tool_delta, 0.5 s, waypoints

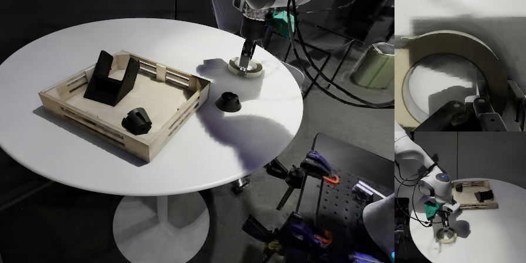R 186 365 685, 0 100 0, -32 0 -95, 20. Camera 382, 7 69 72, 100 -10 0

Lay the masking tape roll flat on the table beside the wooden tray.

R501501468500500500526
